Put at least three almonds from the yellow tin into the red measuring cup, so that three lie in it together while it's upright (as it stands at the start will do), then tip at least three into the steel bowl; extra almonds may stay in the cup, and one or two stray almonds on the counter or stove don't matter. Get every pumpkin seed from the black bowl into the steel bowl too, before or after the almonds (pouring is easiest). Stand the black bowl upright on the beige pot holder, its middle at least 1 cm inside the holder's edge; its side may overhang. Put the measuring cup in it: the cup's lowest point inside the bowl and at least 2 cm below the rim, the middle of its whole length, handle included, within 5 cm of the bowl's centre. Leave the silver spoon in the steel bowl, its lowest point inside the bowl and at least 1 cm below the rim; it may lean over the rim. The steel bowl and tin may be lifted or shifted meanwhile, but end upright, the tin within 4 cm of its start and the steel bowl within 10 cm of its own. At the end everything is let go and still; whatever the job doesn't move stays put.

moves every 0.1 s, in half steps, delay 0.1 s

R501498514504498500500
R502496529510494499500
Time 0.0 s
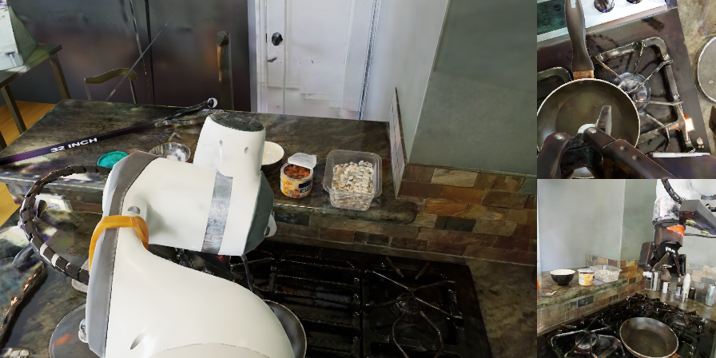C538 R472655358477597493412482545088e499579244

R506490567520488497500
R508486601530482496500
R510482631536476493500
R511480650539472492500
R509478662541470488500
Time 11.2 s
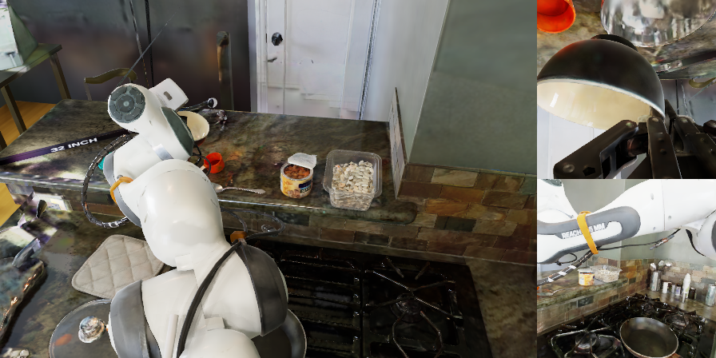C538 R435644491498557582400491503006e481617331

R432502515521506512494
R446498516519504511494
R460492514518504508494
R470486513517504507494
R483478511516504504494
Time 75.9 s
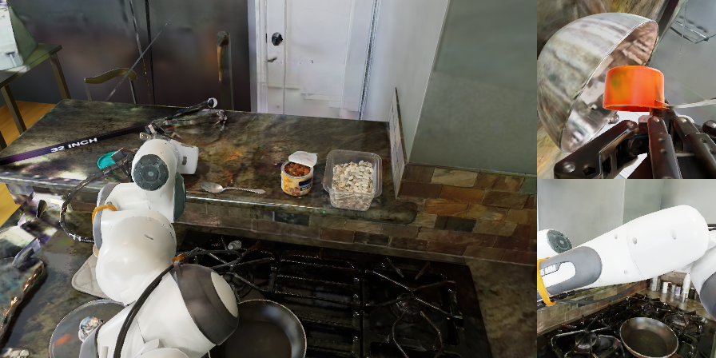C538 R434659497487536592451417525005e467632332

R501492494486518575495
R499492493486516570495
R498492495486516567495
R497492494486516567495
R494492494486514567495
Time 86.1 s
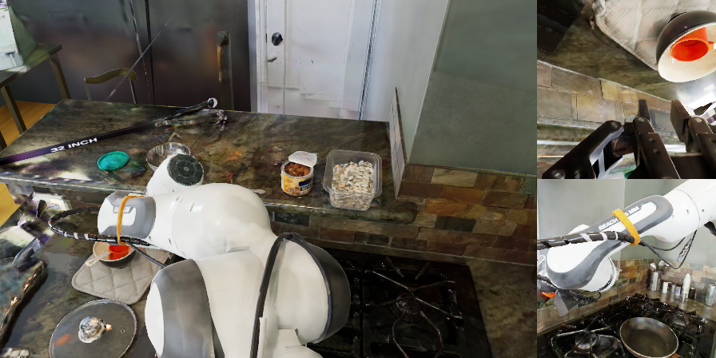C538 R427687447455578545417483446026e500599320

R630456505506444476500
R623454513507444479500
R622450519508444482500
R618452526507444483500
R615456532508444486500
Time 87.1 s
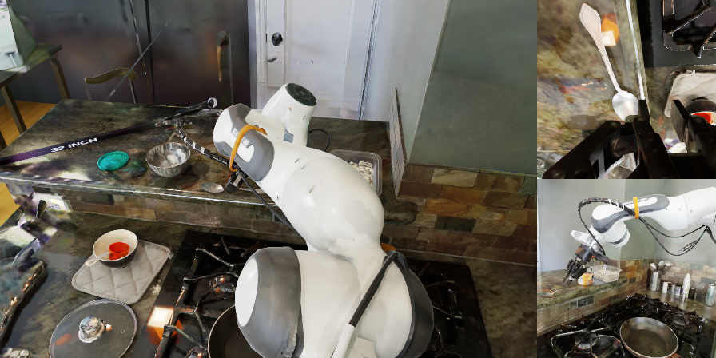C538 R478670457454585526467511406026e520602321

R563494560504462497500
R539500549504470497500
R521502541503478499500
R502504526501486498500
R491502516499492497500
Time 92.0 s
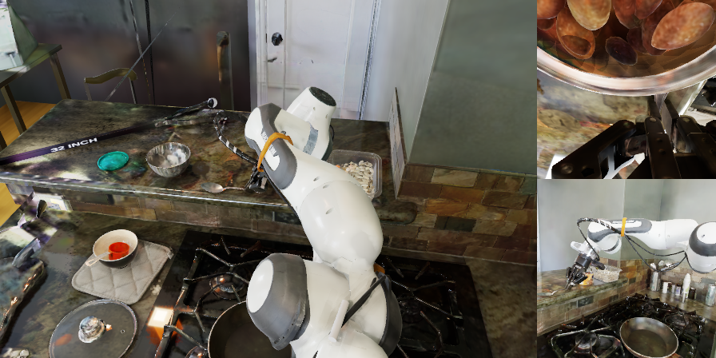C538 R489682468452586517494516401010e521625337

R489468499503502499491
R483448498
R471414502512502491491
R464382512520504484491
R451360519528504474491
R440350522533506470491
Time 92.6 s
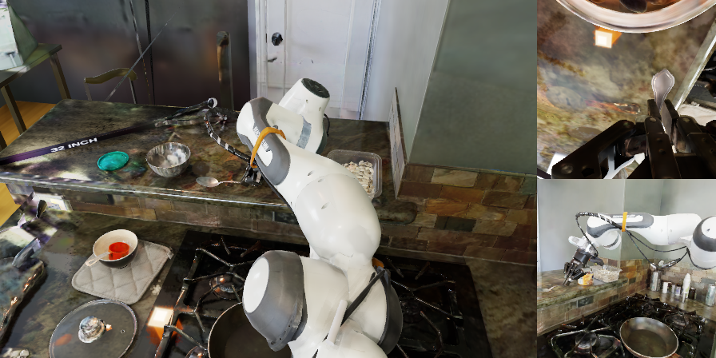C538 R485674469455587521496522403010e520621335

R426358530534508466491
R419370535536508463491
R419396540534510464491
R419414542532510467491
R426434544530510471491
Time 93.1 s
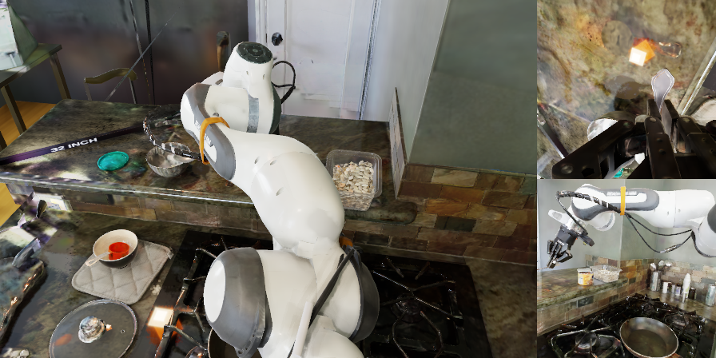C538 R472654474472588538504541409010e510611331

R432444545528510474491
R434460546529510477491
R433474547528510479491
R440494547525510484491
R447510546519510490491
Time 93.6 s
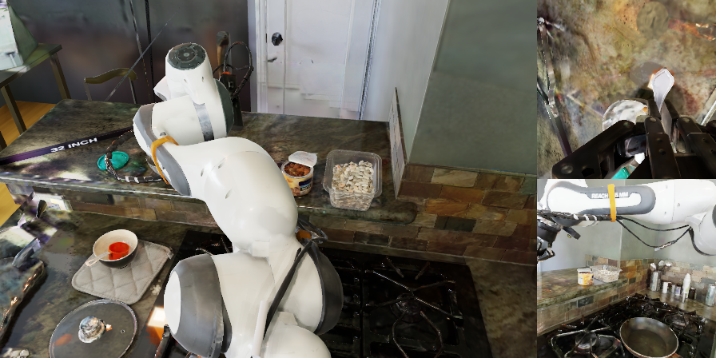C538 R457651479492585553515553417010e498612331

R463520541515510497491
R478522540513510501491
R487516536511508504491
R489510533509508505491
R490502526509508505491
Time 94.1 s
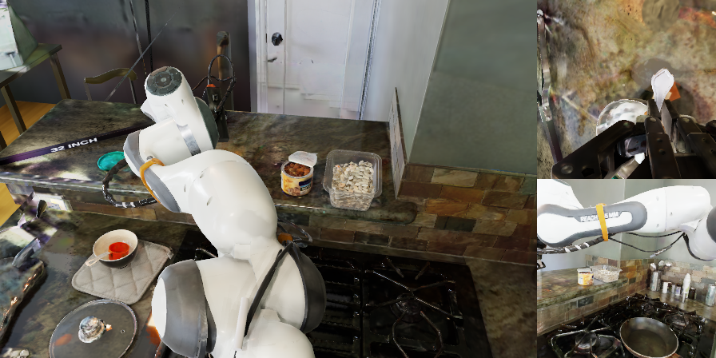C538 R453661482498582557518556419010e494616333

R486494525508508507491
R486482522508508507491
R487474520508508507491
R488470518508510507491
R488468518508510507491
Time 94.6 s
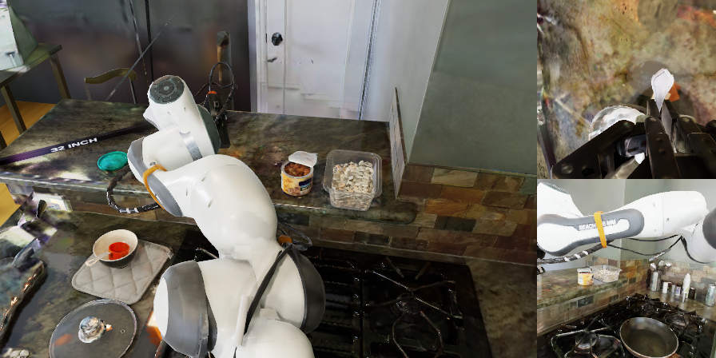C538 R453665483498582556518556419010e494618334

R488468518509508505491
R488468518509508505491
R489470517509508505491
R493474517507506504491
R499480513505504503491
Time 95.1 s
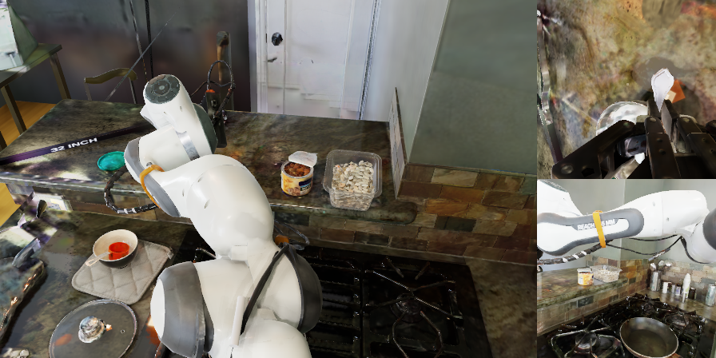C538 R451663484498581558515558420010e493618335

R503488511
R504496505
hold
hold
hold
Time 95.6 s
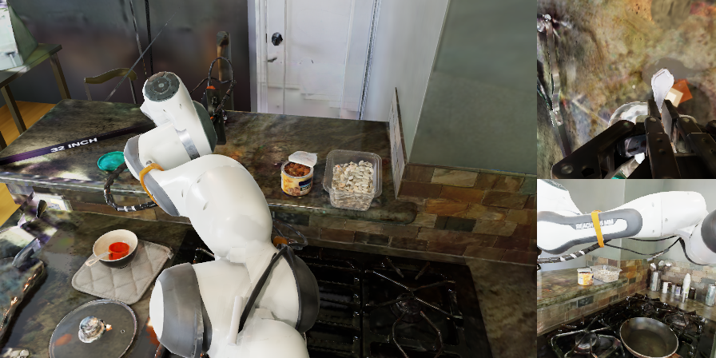C538 R451661486498580560513560421010e493619335

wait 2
R499506497
R499514497
R499524497
R499534497
R500534496
R503528495
R503516495
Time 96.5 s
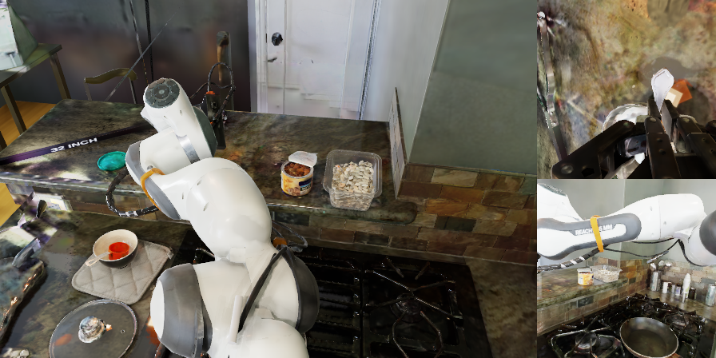C538 R451664486498580560513560421009e493620336

R504508493
R504504493500500500514
R504504493500500500513
R504504493498500499513
R505502491498500499505
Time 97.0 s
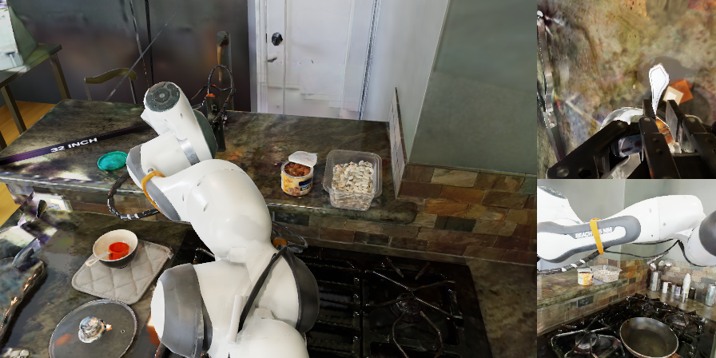C538 R450666487498580561513560421020e493620336

R507494488
R506486485
R505468475497500501500
R500454466496502503500
R494446453492508510540
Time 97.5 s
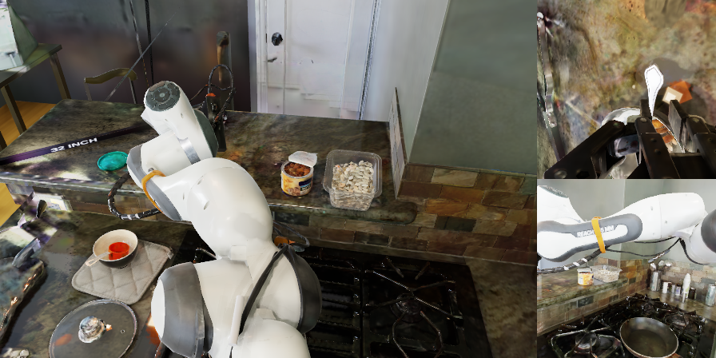C538 R451664486498579561513560421023e493618335

R487444440486514517540
R478450428477524526540
R469458424471532532540
R463464422466538536537
R457468424465542538528
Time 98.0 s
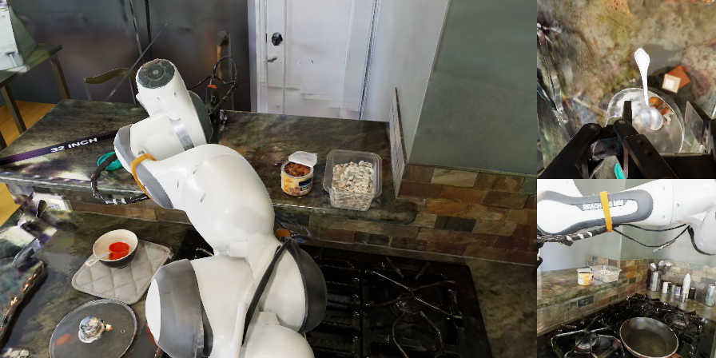C538 R449654477496583555495555417056e494611330

R459472434468540537519
R458472443470536534510
R465478456477526526500
R470484467480518519500
R478490478486510513500
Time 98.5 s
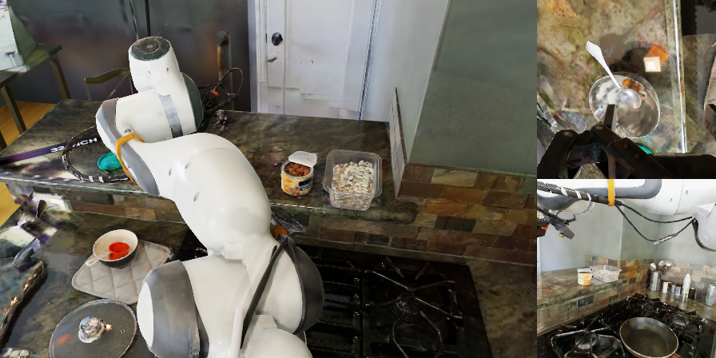C538 R444650467491590543465538414080e492608328

R481494485490504510500
R482496490493500508500
R484498491494498506500
R486498492494498506500
R486498492494498506500
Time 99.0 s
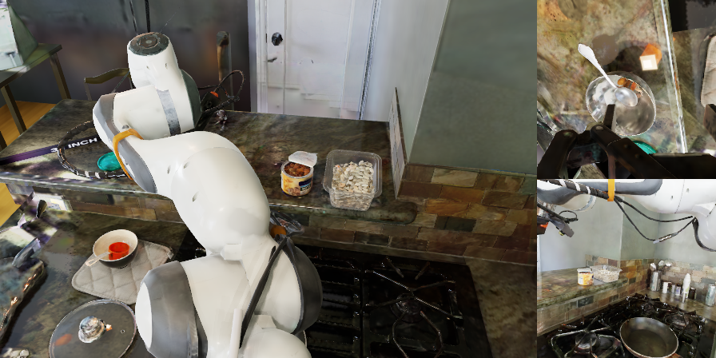C538 R443649465490591541461535415080e492608328

R487498495495498504500
R490498497
R493500501
R495502504
R497504505
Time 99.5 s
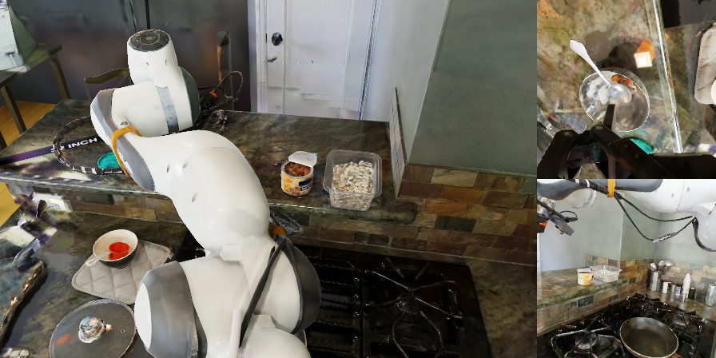C538 R441648464488591539460532414080e492608328

R500502504
hold
hold
hold
hold
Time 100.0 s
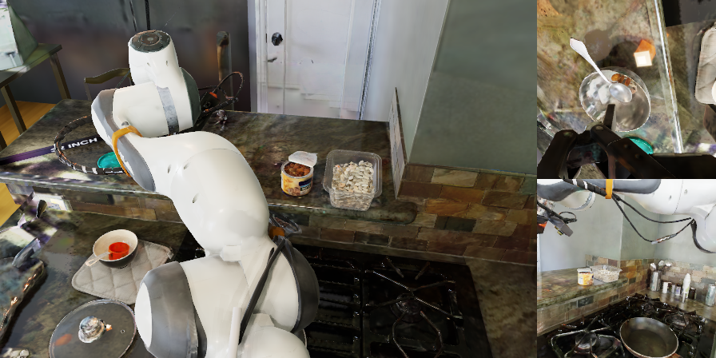C538 R441649465488591539460532414080e491610329

hold
hold
hold
hold
hold
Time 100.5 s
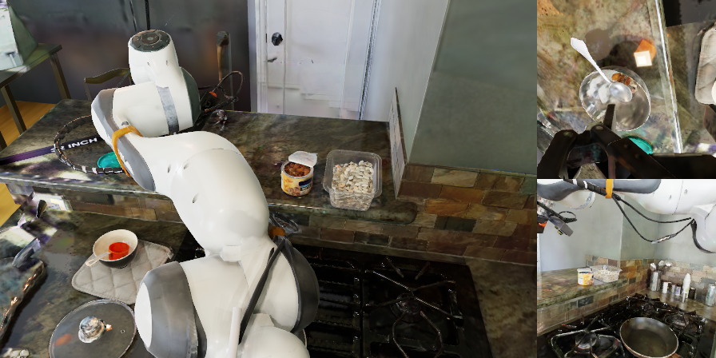C538 R441648465488591539461532414080e491610329

hold
hold
hold
hold
hold
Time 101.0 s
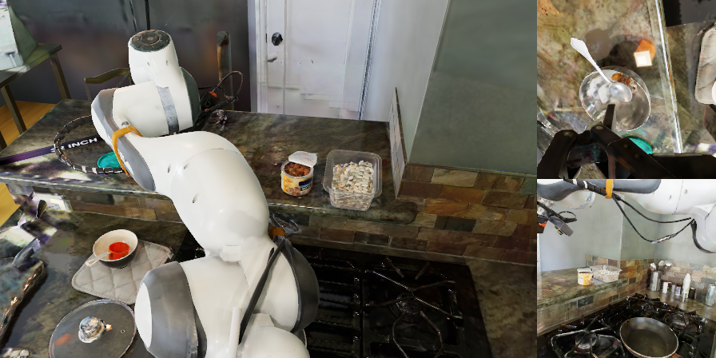C538 R441649465488591539461532414080e491610329

hold
hold
hold
